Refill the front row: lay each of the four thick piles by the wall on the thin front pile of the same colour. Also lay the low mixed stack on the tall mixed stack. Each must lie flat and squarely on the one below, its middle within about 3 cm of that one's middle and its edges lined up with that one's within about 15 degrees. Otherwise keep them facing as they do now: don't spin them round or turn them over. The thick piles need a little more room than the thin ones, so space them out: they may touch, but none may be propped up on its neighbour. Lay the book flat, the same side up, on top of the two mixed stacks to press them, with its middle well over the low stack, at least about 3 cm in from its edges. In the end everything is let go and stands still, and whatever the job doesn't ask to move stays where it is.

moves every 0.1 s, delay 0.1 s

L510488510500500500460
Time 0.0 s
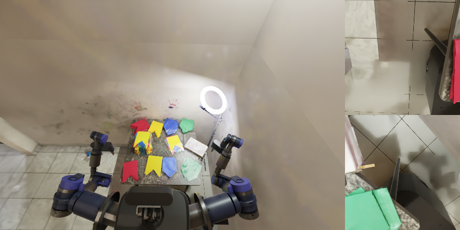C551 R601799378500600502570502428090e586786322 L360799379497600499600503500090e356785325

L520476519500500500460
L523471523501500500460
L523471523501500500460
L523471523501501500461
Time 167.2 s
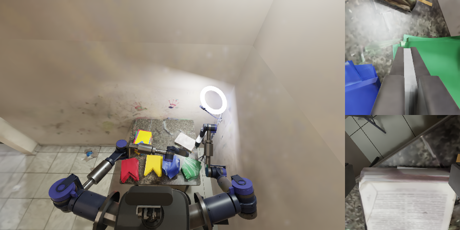C551 R567818412500600500444500417075e574778334 L529805383537589525588475459000e412730364

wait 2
R495502499503498504500e499504493
R484503497509497514500e495514475
R482500494515498523500e491521458
R494496491519501524500e489523448
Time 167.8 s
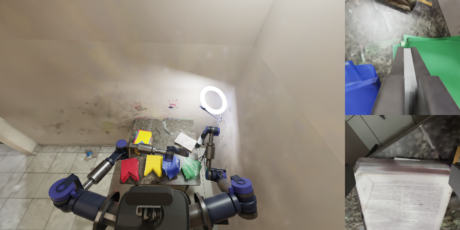C551 R565819412486599510447501415075e574782327 L529805383537589525588475459000e412730364

R509493490518505518500e491519450
R513495491512505510500e495512466
R507498495504502503500e498504486
R502500498
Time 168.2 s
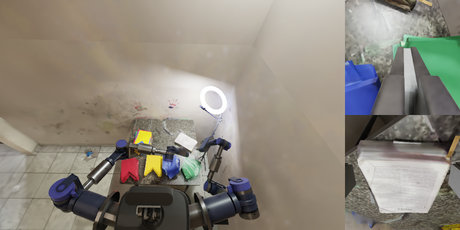C551 R567817408467589532442508419075e571789311 L529805383537589525588475459000e412730364

hold
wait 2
L502500508501500499500e498502500
L505501531504500495500e493508500
L504504558507499491500e485516500
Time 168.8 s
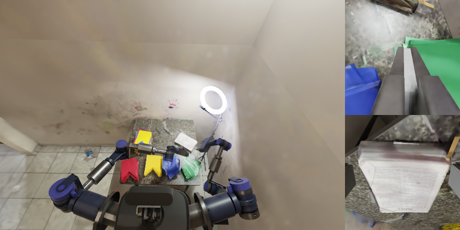C551 R567817408466589532442508419075e571789310 L530806388540587528587473458000e410732364

L496508580510499490500e480522499
L484511590513499491500e478524497
L472515590515499493500e476525496
L464517579514500496500e478523495
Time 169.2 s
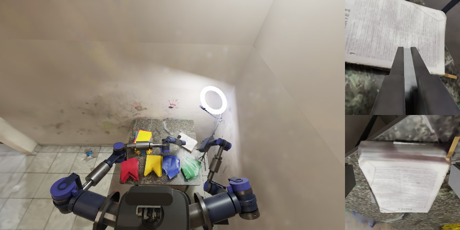C551 R567817408466589532442508419075e571789310 L526809421550576541583470454000e404739364

L466515559511501499500e483518496
L477510534507500500500e490510497
L491505512e495504499
L499501502
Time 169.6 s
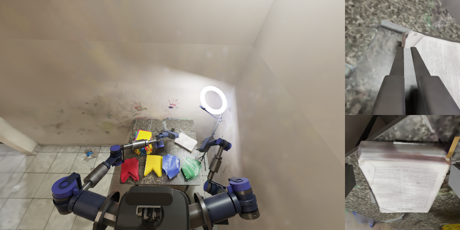C551 R567817408466589532442508419075e571789310 L514814444552568552583476450000e397746363

hold
hold
hold
R499504502500500500475 L499503501
R498507503500500500475 L497507502
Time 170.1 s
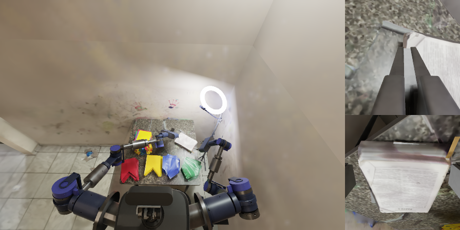C551 R567817409467588532442508419058e570789310 L514814444552568552583475450000e397746362

R497507503500499500492 L497508502
R498508503 L498508501
R499508503 L498508501
R499508502 L498509501
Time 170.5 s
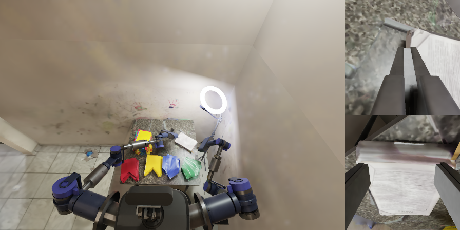C551 R566819410466588532443508418051e570789310 L513817445552568552583475450000e397747362

R499509501 L499509501
R500509500 L500509500
R500509500 L500509500
R500509500 L500509500
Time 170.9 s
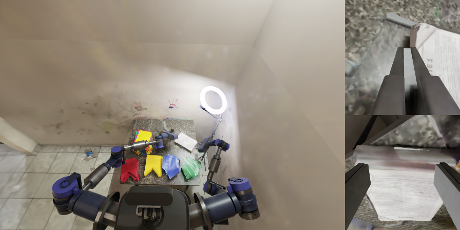C551 R566824410467589532443508418051e570789309 L513821445552568552583475450000e398749360

R500509500 L500509499
R500509500e506503495 L500509499
R500505500e506502496 L500506500
R498505499 L500505500
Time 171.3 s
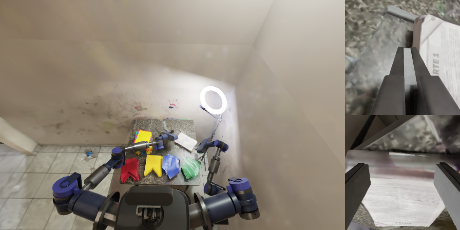C551 R565827410466588532444508418051e571790307 L513824445552568552583475450000e399750359

R500506500 L500506500
R500506500 L500506500
R500505500 L501505500
R500505500 L501505500
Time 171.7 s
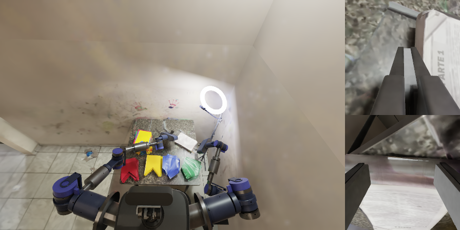C551 R565829410466588532443508418051e571790306 L513827445552568552583475450000e401750358

R500505500 L500505499
R500504500 L500504499
R500503500 L500503500
R501503500 L500503500
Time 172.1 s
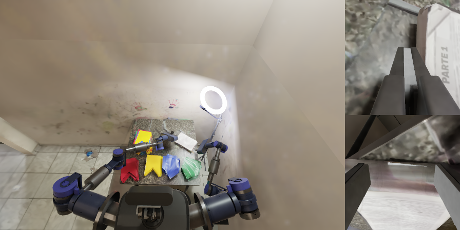C551 R565831410466589532443508418051e571790306 L513829445552568552583475450000e401751358

R500503500 L500504500
R500503500 L500503500
R500503500 L500502500
R500502500 L500503500
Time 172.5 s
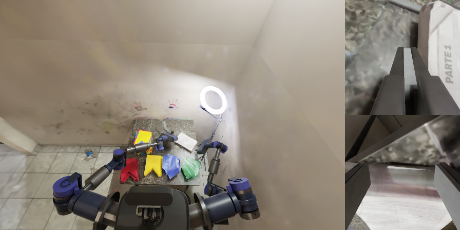C551 R565832410466589532443508418051e571790305 L513830445552568552583475450000e402751357

R500501500 L500502500
R500502500 L500502499
R500502500 L500502500
R500502500 L500503500
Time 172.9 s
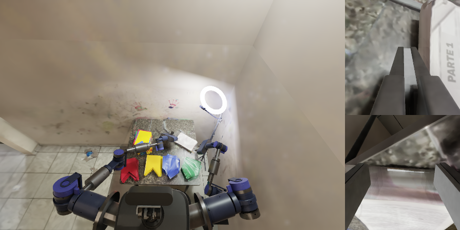C551 R565833410466589532443508418051e572791305 L513831445552568552583475450000e403752357

R500503500 L500502500
R500503500e505502498 L500502500
R500502500e505502498 L500503500
R500502500 L500503500
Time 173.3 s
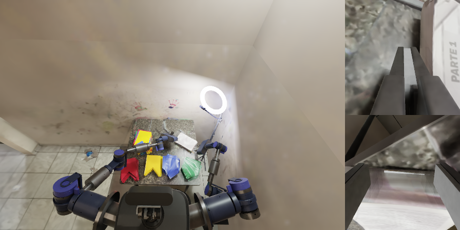C551 R565834410466588532444508418051e572791304 L513832445552568552583475450000e403752356

R501502500 L500502500
hold
hold
hold
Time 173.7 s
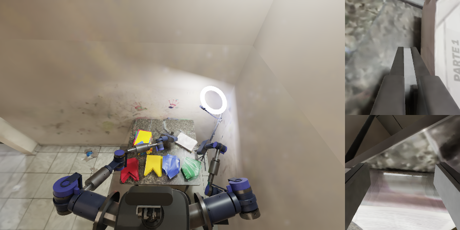C551 R565835410466588532444508418051e572791304 L513833445552568552583475450000e404752356

hold
R499500501 L501500499
R498500501 L502500498
R498500501 L502500499
R498500501 L502500499
R498500501 L502500498
R498500502 L502500498
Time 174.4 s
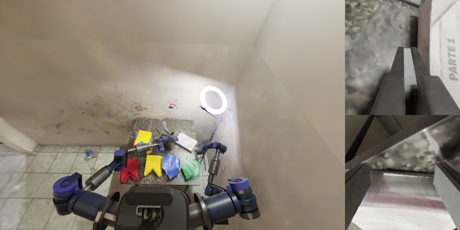C551 R564835410466588532444508418051e572791304 L514832445552568552583475449000e404752356

R498499502 L502500499
R498499501 L502499499
R498500501 L502499498
R498500501 L502500499
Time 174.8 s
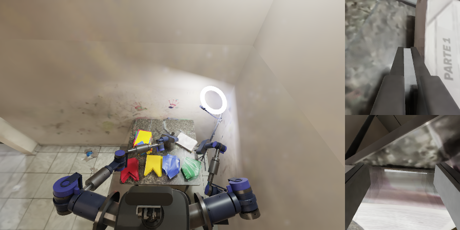C551 R564835411466588532444508418051e572791305 L514832444552568552583475450000e405752356

R498500501 L502500499
R498500502 L503499498
R498500502 L502500499
R498500501 L502500499
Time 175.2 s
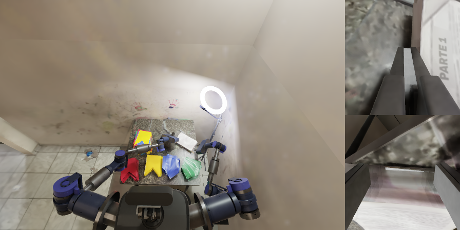C551 R563835412466588532444508418051e572791305 L515832444552568552583475449000e405752355

R498500501 L502500498
R498499501 L502500498
R498499501 L502500499e501496503
R498500501 L503499498e501495503
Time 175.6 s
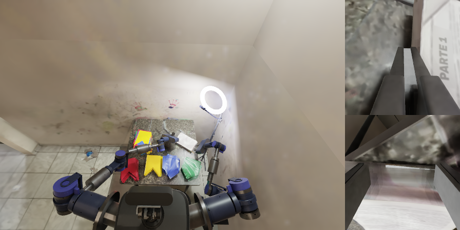C551 R563834412466588532444508418051e572790306 L515833444551568552583476450000e406752355

R498500502 L502499499
R498500502 L502500499
R500500500 L500500500
R500500500 L500500500
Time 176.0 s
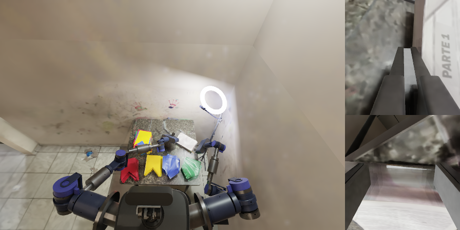C551 R563835413467589532444508418051e571790306 L515833443551568552583476450000e406751356

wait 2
R498499501 L503499498
R496499502 L504498497
R496499503 L505498497
R496498503 L505498497
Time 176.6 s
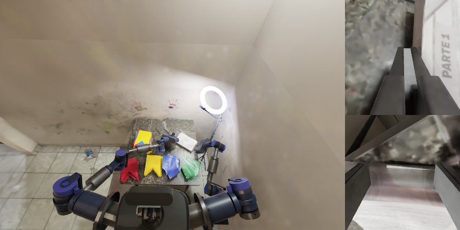C551 R563835413467589532444509418051e571790306 L515833443550569553584477450000e406751356

R496492502 L505492497
R497485502 L504485497
R496481502 L502481498500499499500
R494479502 L500479499
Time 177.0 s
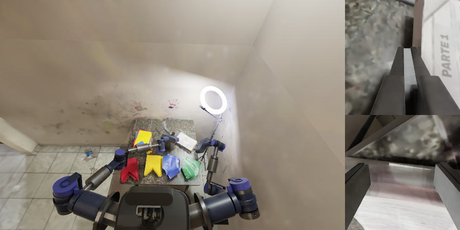C551 R562831413468590530445508417051e570789308 L514829443548569554585478451000e403750358

R490484502501500502500 L496483497
R488489502 L492488497499499498500
R491493501 L495493498
R494496501e504500502 L500497498
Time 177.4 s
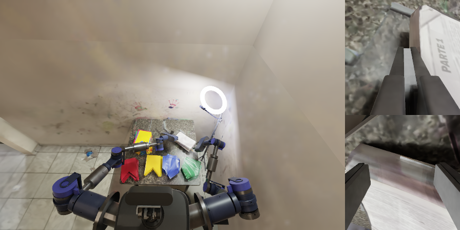C551 R559826413467589531445508417051e570789310 L511823443548569554585478452000e398749360

R496498501500500501500e505501502 L502498498
R496498502 L502497498
R496497502 L502497498
R496497501 L501498498
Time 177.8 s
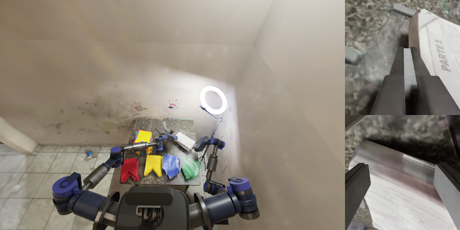C551 R558825414466589531446509416051e570789310 L510823443548569554585478453000e397749361

R496498501 L502498497
R496498501 L502497497
R496497501 L502497498
R496497501 L502498498
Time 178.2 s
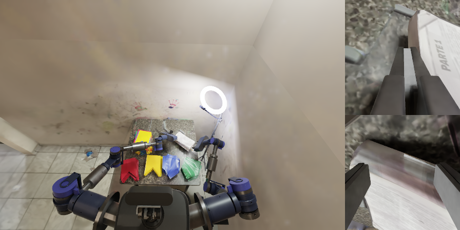C551 R558825413466589531446509416051e570789310 L510822443548569554585478452000e396749361

R497498501 L503498498
R497498501 L503498498
R497499501 L504498497
R498499501 L504499498
R498499501 L503499498
R498498501 L504498497
R498498501 L504498498
R498499501 L503499498
R492496502500500501500 L499496497500499499500
R487493503 L495493496
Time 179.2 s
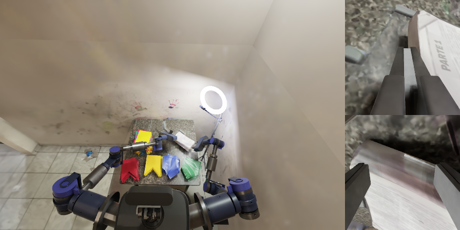C551 R557825413466589531446509416051e569789310 L509822443548569555585478453000e395749361

R490495502500500502500 L497495497
R490495501 L496495497500499499500
R487493502500500502500 L493493496
R490494502 L497495497
